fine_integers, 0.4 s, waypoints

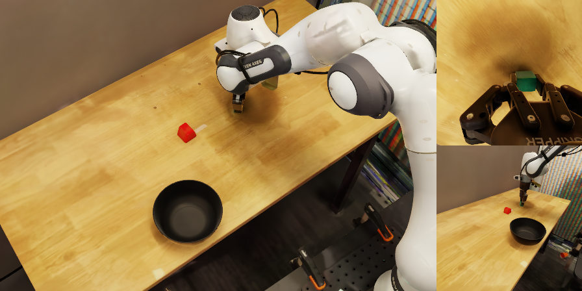R 675 18 24, 0 0 -100, -76 65 0, 33. Camera -84 556 1181, 48 -29 -83, -52 -86 0
67466,1770,2407,13166,-28498,-2,3343

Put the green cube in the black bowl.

67341,1720,2418,13042,-28559,-1,2
